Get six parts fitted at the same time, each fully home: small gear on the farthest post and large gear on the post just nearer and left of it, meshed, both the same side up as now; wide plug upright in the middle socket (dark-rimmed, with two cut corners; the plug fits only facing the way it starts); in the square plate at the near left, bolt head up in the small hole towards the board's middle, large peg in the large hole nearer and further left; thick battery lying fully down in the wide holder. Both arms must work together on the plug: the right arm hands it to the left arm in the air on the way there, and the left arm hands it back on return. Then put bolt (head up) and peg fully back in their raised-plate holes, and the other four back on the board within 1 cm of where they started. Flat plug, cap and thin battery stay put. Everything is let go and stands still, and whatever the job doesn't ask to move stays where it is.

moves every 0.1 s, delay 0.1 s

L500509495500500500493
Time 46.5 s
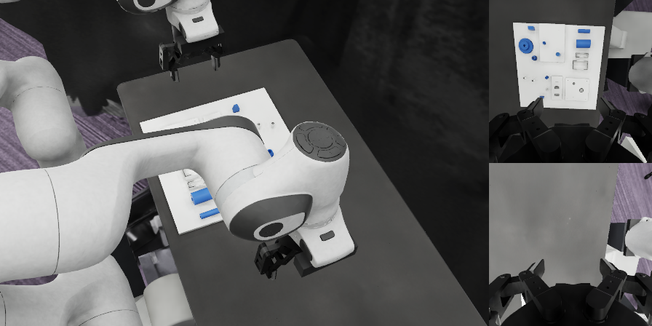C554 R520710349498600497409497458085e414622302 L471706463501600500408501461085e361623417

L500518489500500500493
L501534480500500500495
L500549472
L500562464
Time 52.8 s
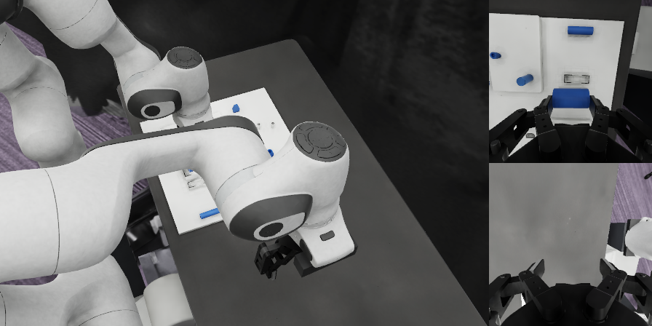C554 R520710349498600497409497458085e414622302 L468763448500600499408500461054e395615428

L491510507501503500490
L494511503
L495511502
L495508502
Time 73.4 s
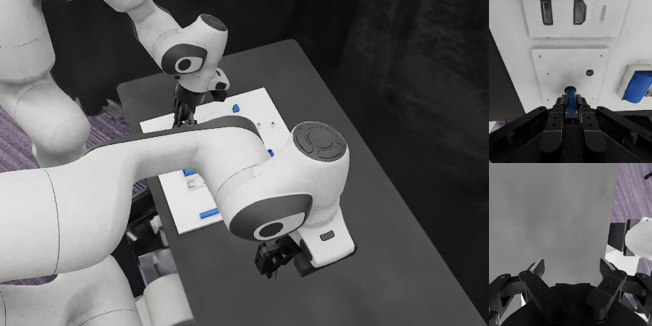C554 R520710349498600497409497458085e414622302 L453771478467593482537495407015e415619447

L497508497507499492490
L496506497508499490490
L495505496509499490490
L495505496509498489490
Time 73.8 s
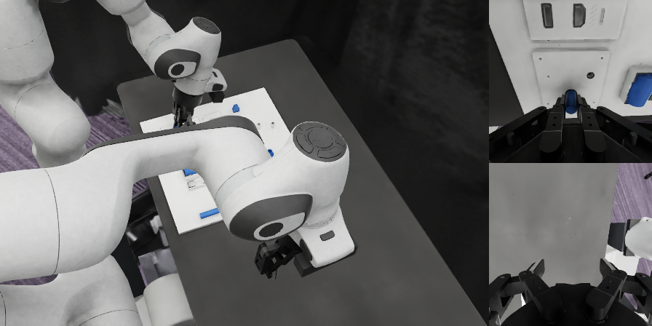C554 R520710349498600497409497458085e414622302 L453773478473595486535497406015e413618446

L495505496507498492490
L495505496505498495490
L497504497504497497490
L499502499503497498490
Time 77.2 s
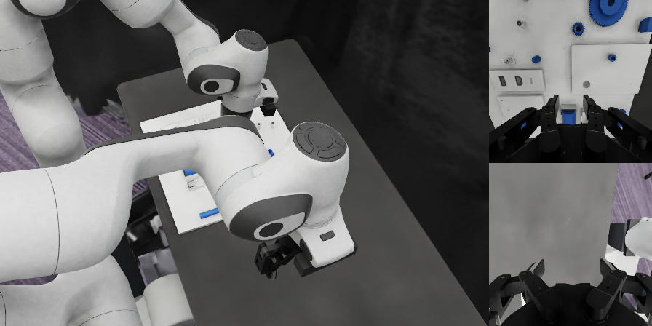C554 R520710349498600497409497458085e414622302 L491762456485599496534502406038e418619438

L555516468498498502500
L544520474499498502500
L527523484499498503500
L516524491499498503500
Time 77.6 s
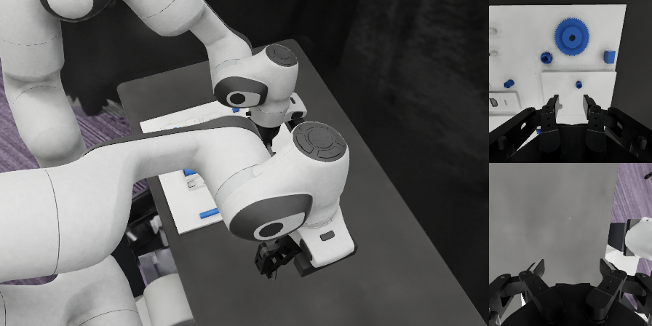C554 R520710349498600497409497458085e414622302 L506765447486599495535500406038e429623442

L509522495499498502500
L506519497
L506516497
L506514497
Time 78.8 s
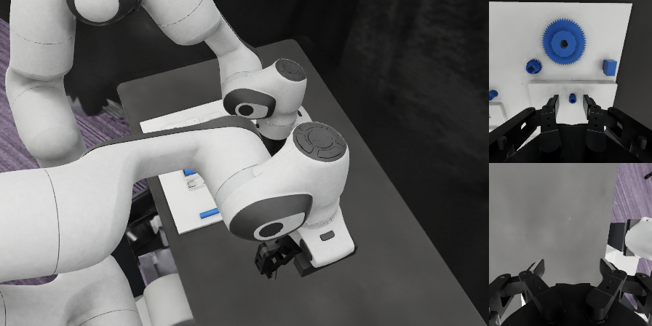C554 R520710349498600497409497458085e414622302 L509773445484599494536500407038e436628445

hold
hold
hold
hold
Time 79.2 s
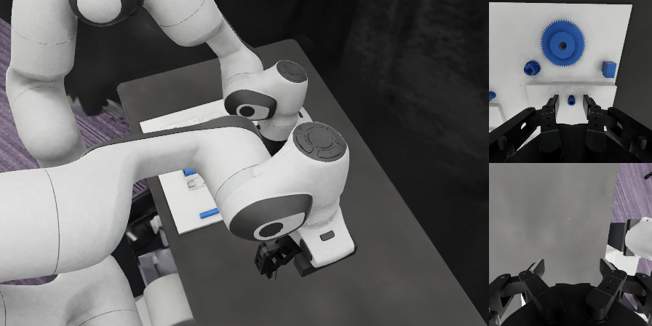C554 R520710349498600497409497458085e414622302 L510774445484599494537500407038e437628445

hold
L499499500500500500462
L499499500500500500462
L499499500500500500465
L499499500500500500474
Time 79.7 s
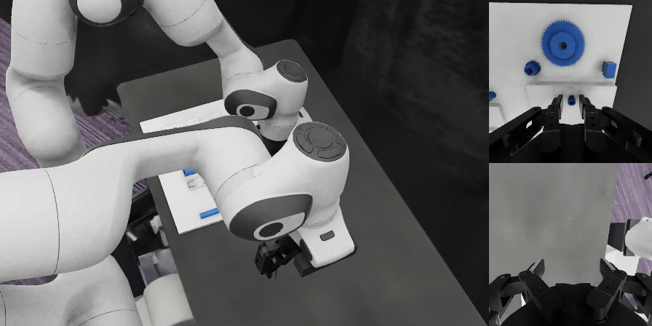C554 R520710349498600497409497458085e414622302 L510774445484599494537500407022e437628445

L499499500500500500483
L499499500500500500488
L499499500500500500488
L499499500500500500488
L498495499
L496491499
L496484499
L496478499
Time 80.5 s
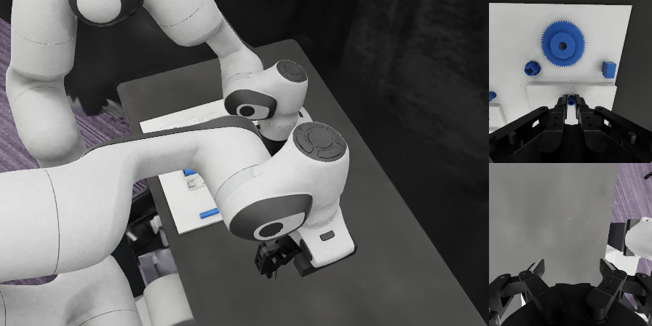C554 R520710349498600497409497458085e414622302 L510774445484599494537500407011e437628445

L496472499
L496468499
L487468505499500501490
L476469509498499503490
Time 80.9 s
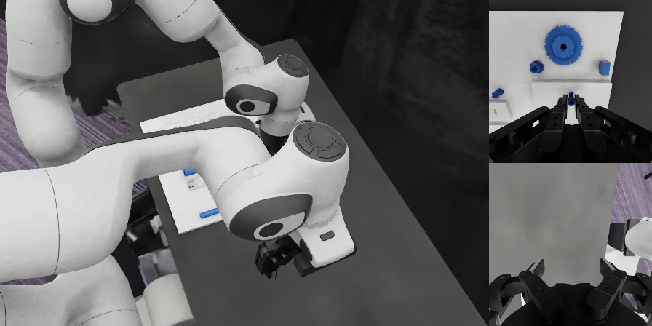C554 R520710349498600497409497458085e414622302 L510768446485599496536502407011e434626443

L458478518496500505490
L444486525494501506490
L433492531493501506490
L428495533493501506490
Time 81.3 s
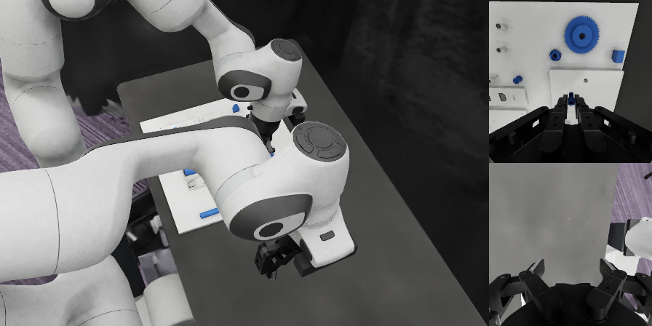C554 R520710349498600497409497458085e414622302 L502763453481598495537502407011e427622442

L428495532493501506490
L429494530493501506490
L432493528493501505490
L435492526493501504490
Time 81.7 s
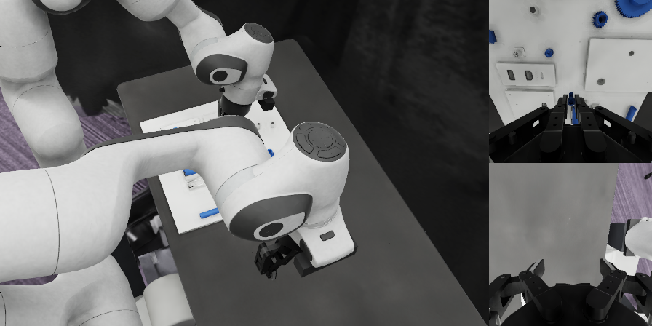C554 R520710349498600497409497458085e414622302 L482764465474596491537502407011e419620442

L445497521494501503490
L454501516495501503490
L470507507496502502490
L482511501497503501490
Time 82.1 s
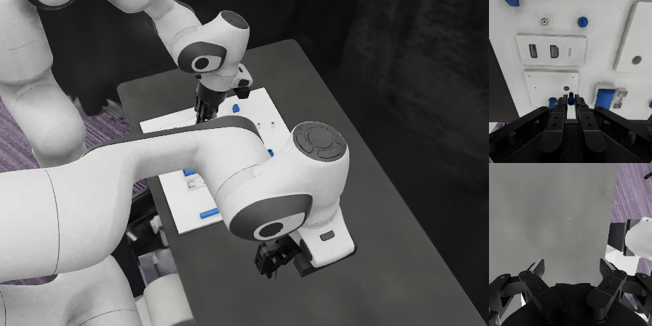C554 R520710349498600497409497458085e414622302 L468764473471595487539499408011e414618442

L491512498498503501490
L495514498498503500490
L497515499498502500490
L498514499
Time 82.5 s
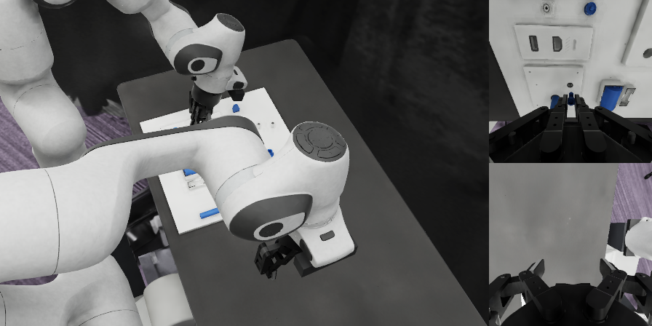C554 R520710349498600497409497458085e414622302 L465766473469594486539499408011e415618443

L498511500
L498507501
L499505501
L499503502
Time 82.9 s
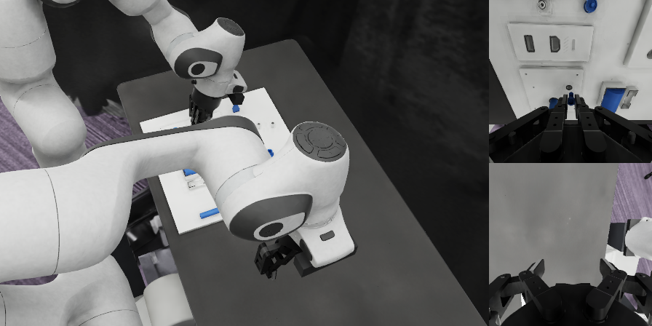C554 R520710349498600497409497458085e414622302 L464769473469594485538498408011e417619445

L499503502
L499503502
L499503501
L499502501
hold
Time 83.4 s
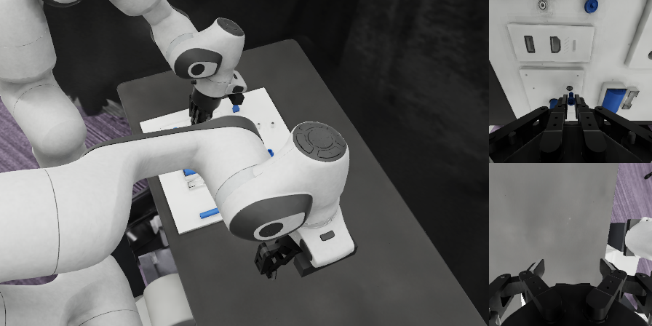C554 R520710349498600497409497458085e414622302 L464769473469594485538498408011e417619445

hold
hold
hold
hold
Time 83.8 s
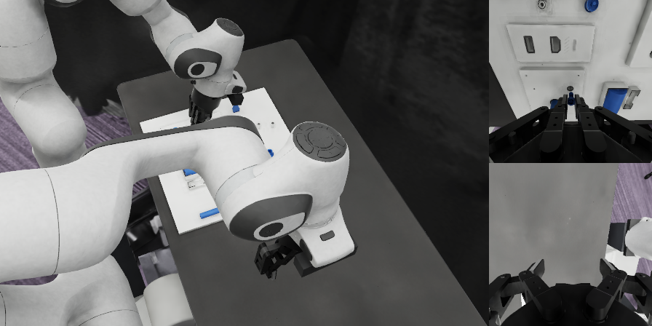C554 R520710349498600497409497458085e414622302 L464770473469594485537498407011e417619446

hold
L500502500500500499490
L501505501
L500507501
L499508500
L499508500
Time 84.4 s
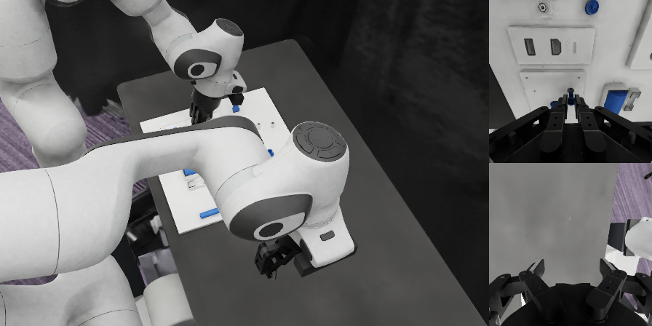C554 R520710349498600497409497458085e414622302 L465770474470594485537497407011e418620446

L500508500
L500507502
L499506504
L501506502
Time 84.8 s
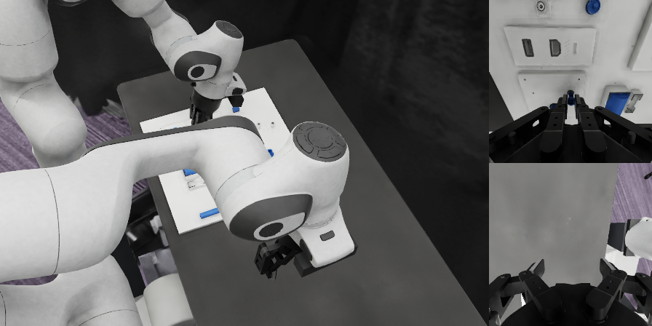C554 R520710349498600497409497458085e414622302 L465772474470594485537497407011e419620447

L503507500
L502507502
L501507505
L503507503
L505507501
L504507503
L502507504
L503505503
L504504503
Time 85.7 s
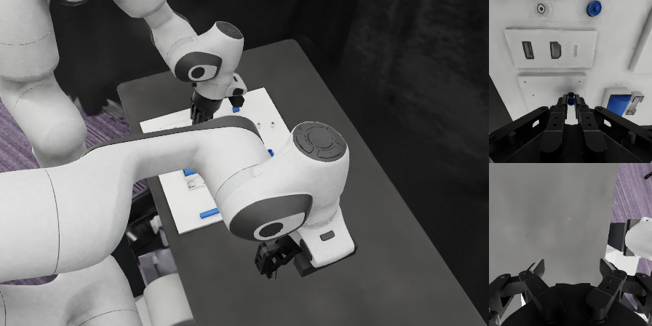C554 R520710349498600497409497458085e414622302 L465773474470594485537497407011e420621448

L504504503
L504504503
L504504503
L504504503
L504504503
L504504503
L504503503
L504503503
L501504501503500497490
L498505499504500494490
L497505498506500491490
L496506498507500489490
L495507497508500489490
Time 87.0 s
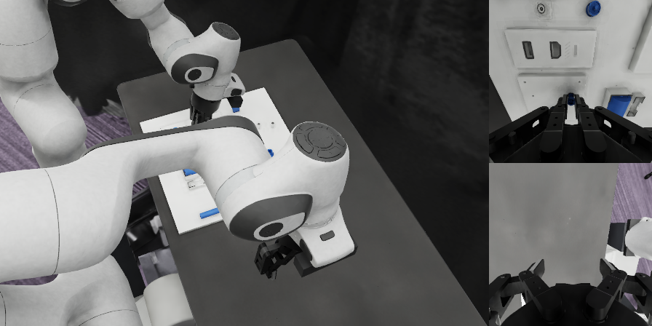C554 R520710349498600497409497458085e414622302 L465773474474596487537498407011e419620447

L494507497508500489490
L495507497506499492490
L495507497504499495490
L497503498502498497490
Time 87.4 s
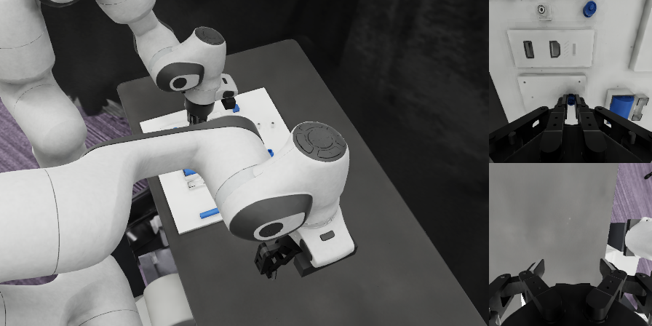C554 R520710349498600497409497458085e414622302 L464774474483598493535500406011e416619445

L499502499502498499490
L499502500
L499502500
L499502499
L499502499
L499502499
L499502499
L499502499
L499502499
L499500500501499500539
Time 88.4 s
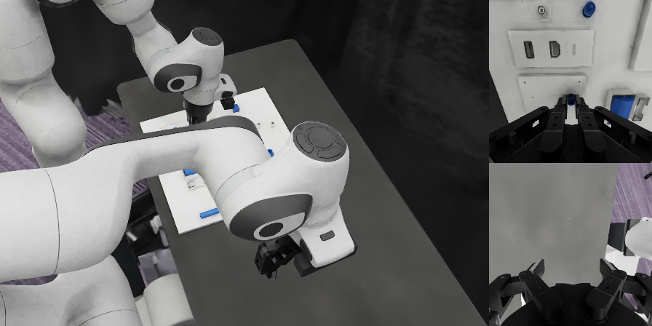C554 R520710349498600497409497458085e414622302 L464774474484599494534500406011e415619444

L500499500500500500539
L500498500500500500538
L500497500500500500529
L500494500500500500521
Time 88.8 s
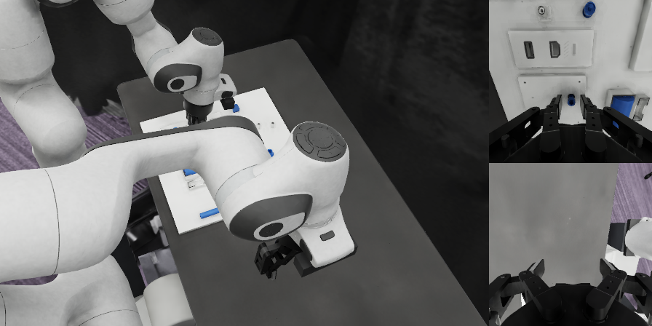C554 R520710349498600497409497458085e414622302 L464774474484599494534500406029e415619444

L500490500500500500512
L500484500
L499477499
L507472496
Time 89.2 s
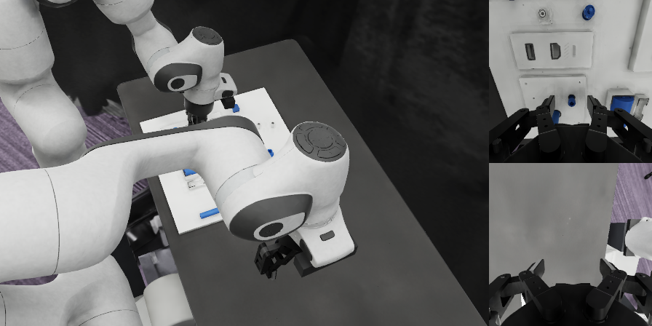C554 R520710349498600497409497458085e414622302 L465773474485599495534500406050e415618444

L515468492500499499500
L534474485500499498500
L548481478500499497500
L559488473500498497500
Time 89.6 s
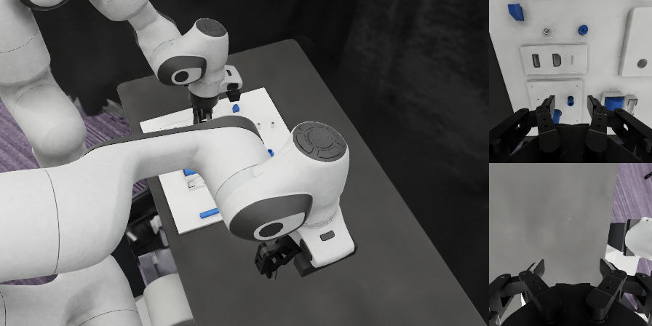C554 R520710349498600497409497458085e414622302 L470767474487599497533501405050e412617441

L565494472500496497500
L568498472499495498500
L570502473499495498500
L570503474499495498500
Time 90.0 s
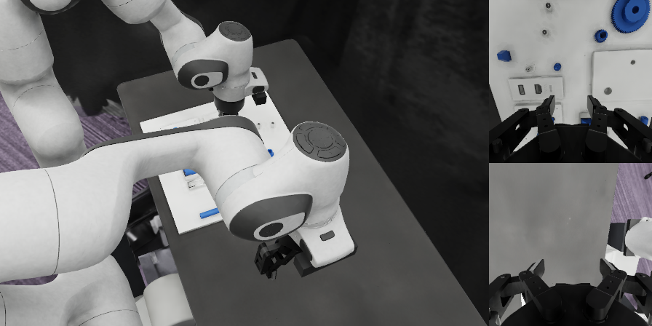C554 R520710349498600497409497458085e414622302 L489764468493600499532501405050e417619441

L570503475500495498500
L570503477501496498500
L570503478501496498500
L564507479501496498500
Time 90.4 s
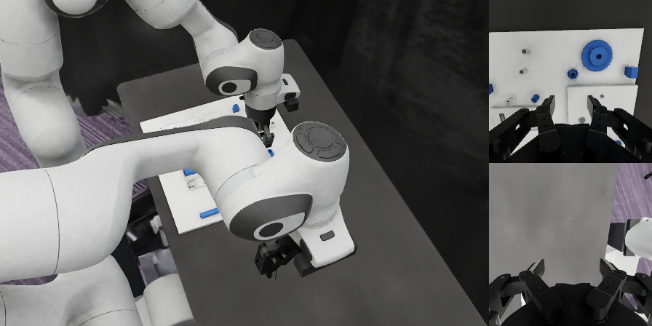C554 R520710349498600497409497458085e414622302 L510764462498600499533500406050e427623444

L557510481501496499500
L539517486501497500500
L525521491501497501500
L513516496501497501500
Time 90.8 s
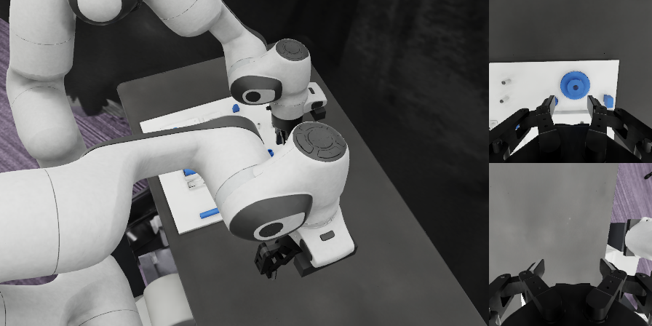C554 R520710349498600497409497458085e414622302 L525767457501600500534499406050e437628445

L508509498501497501500
L506502498501497500500
L505498497501497500500
L504497496501497500500
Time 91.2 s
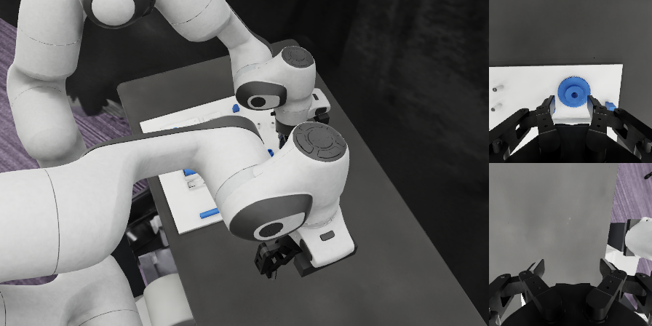C554 R520710349498600497409497458085e414622302 L526771457500600499534499406050e441631447

L504497496501497500500
L502498496
L501498497
hold
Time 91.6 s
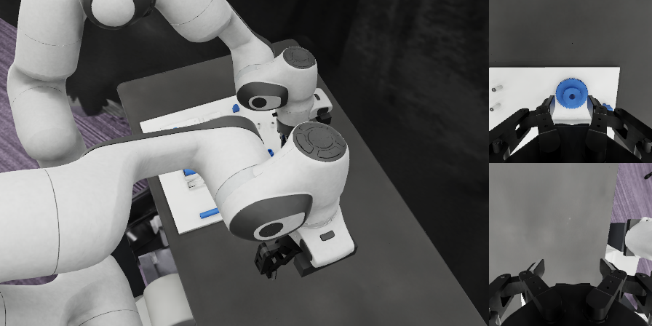C554 R520710349498600497409497458085e414622302 L528771456501600500536500407050e441631446

hold
L498499501
L498499501
hold
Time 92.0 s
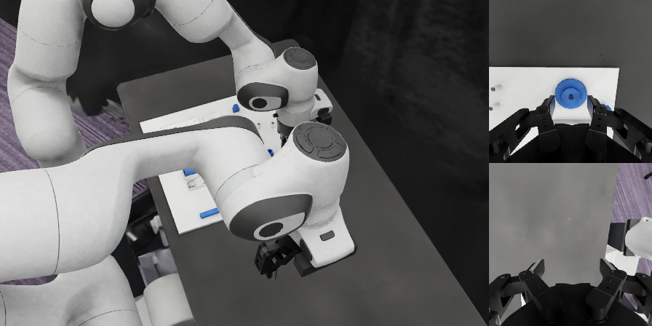C554 R520710349498600497409497458085e414622302 L528771456501600500536500407050e441631446

hold
hold
hold
hold
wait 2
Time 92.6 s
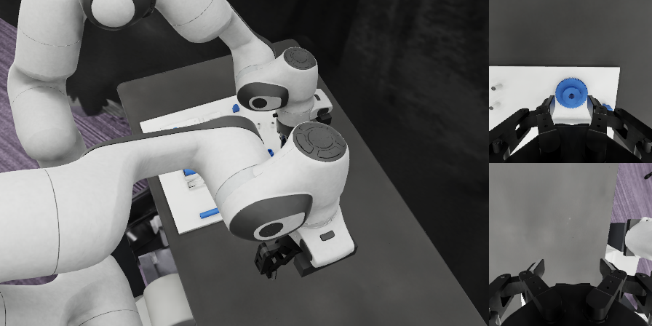C554 R520710349498600497409497458085e414622302 L527771456500600500536500407050e441631446

L500502499
L500505499
L500508499
L500511499
L500513499
L501515499
L502515499
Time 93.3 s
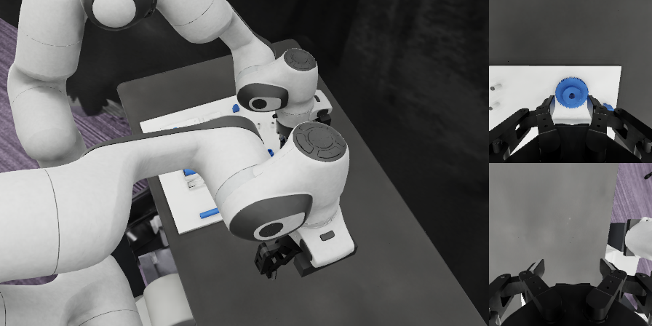C554 R520710349498600497409497458085e414622302 L527772456499600501536501407050e441631446

L504514499
L505512499
L506509500
L507508500
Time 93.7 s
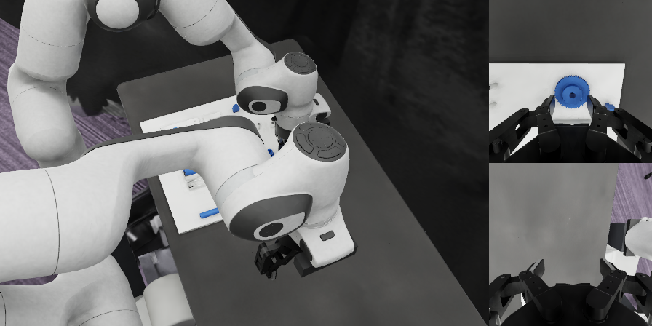C554 R520710349498600497409497458085e414622302 L526774456498600500536501407050e442632446

L507507501
L507507500
L505507500
L503505500
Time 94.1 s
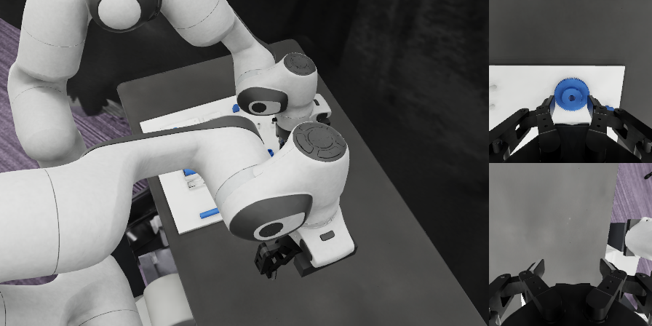C554 R520710349498600497409497458085e414622302 L527775456499600500536501407050e443633447

L502502500
hold
hold
hold
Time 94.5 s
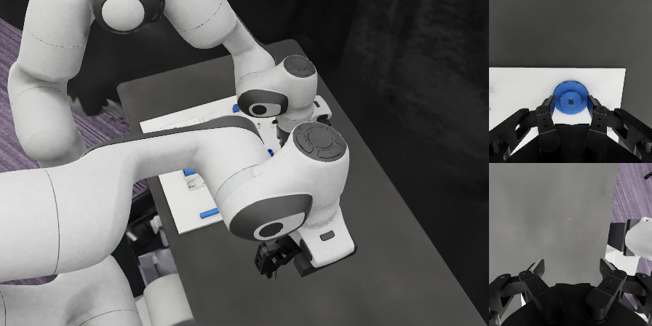C554 R520710349498600497409497458085e414622302 L528776456500600500536500407050e444634447

hold
hold
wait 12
L498499500500500501460
L498499500500500501460
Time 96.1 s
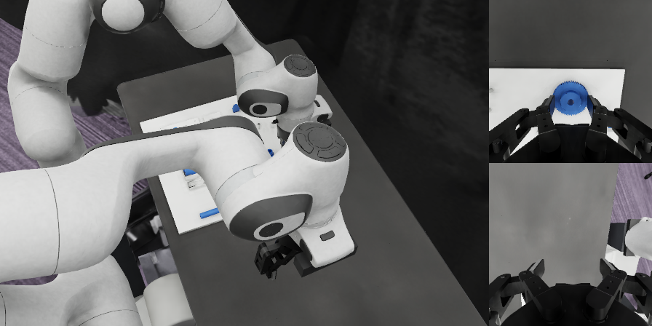C554 R520710349498600497409497458085e414622302 L528776456501600500536500407049e444634447

L498500500500500501460
L498500500500500501462
L498500500500500501469
L498500500500500500469
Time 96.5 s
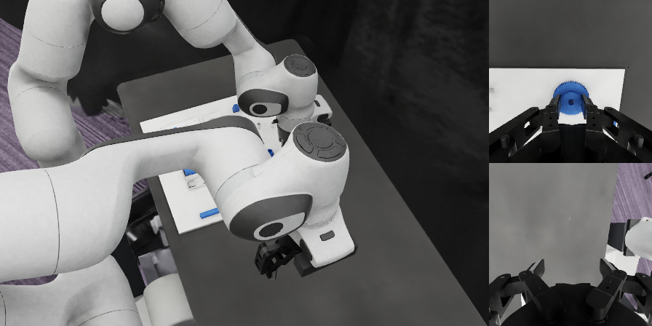C554 R520710349498600497409497458085e414622302 L528776456500600500536500407031e444634447

L499494500500500500469
L499488500
L499480500
L499473499
L495469505
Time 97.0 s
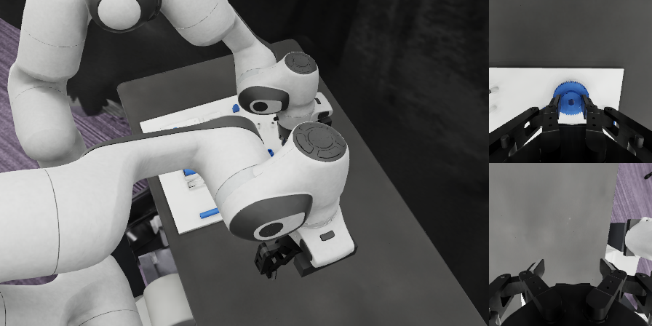C554 R520710349498600497409497458085e414622302 L528773456500600501536501407031e442632446

L490466510499500499490
L478475526499500497490
L468485541499501495490
L459494553500501494490
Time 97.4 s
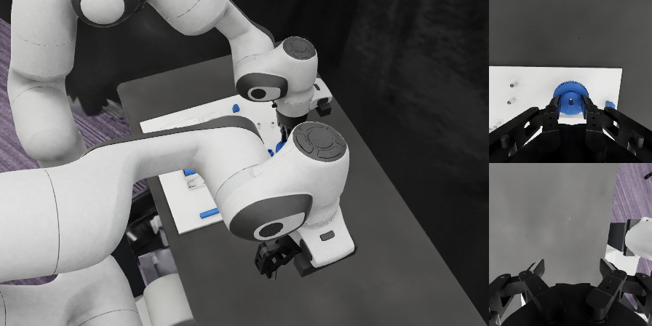C554 R520710349498600497409497458085e414622302 L526764461500600504537503407031e436628445

L456499559500501493490
L460501555500501493490
L464500549500502492490
L475503535500502493490
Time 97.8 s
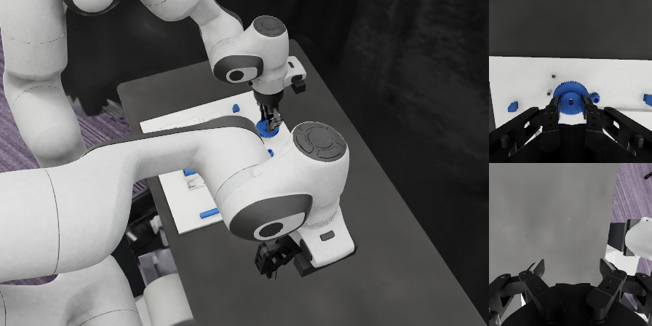C554 R520710349498600497409497458085e414622302 L513764480504600505538504408031e429625448

L484507524500502494490
L493510511500502495490
L500513504499503495490
L504513501499503496490
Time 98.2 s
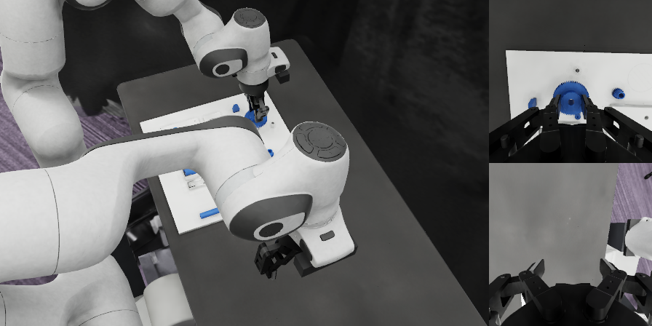C554 R520710349498600497409497458085e414622302 L506765487506600506538503408031e427624449

L505514502499502496490
L506512503499502497490
L506510503499502497490
L506507503499502497490
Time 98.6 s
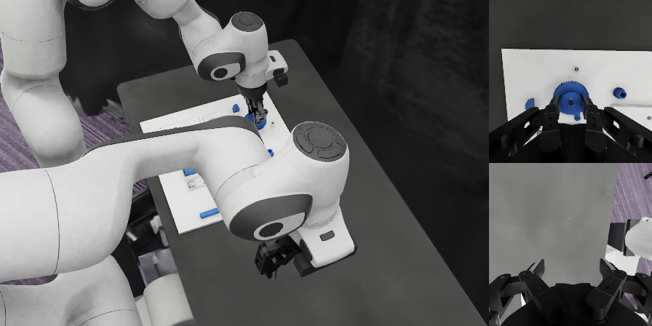C554 R520710349498600497409497458085e414622302 L506768487507600506538503407031e428624450

L507506504499502497490
L507505504499502497490
L507505504499501497490
L506505504
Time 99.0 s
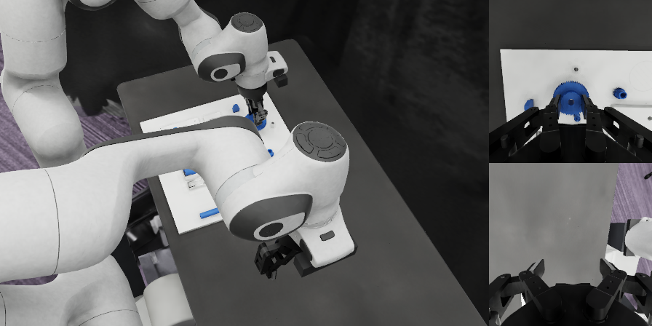C554 R520710349498600497409497458085e414622302 L506768487507600506537503407031e428625450

L504504503
L503502503
L503500502
L503499501
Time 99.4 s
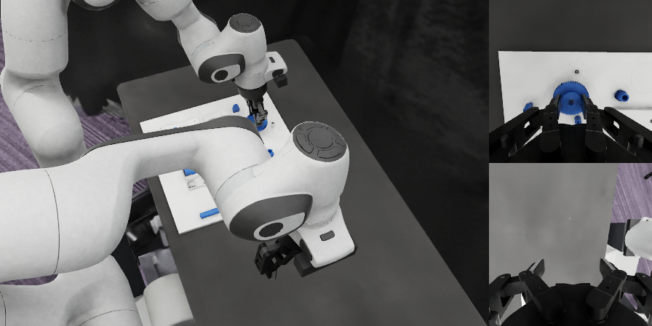C554 R520710349498600497409497458085e414622302 L507769488509599505537501407031e429625451

L502499500
hold
hold
L500500498
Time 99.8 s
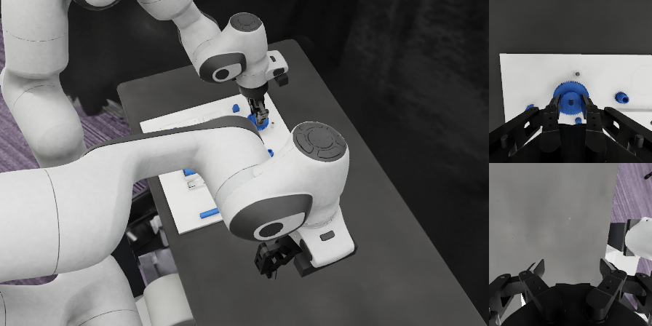C554 R520710349498600497409497458085e414622302 L507769488510599505537501407031e429626452

hold
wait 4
L499502500
L499505500
L499507500
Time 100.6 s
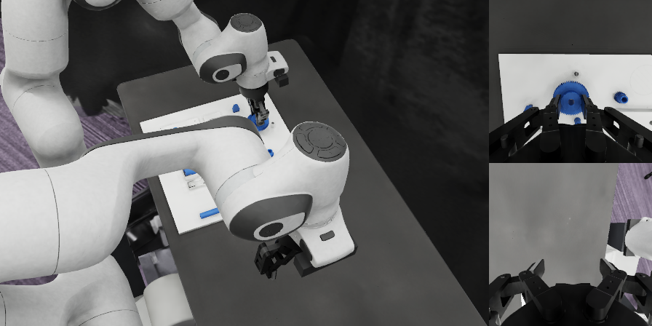C554 R520710349498600497409497458085e414622302 L507769488510599505536501407031e429626452

L500507501
L501507502
L503507502
L503506504
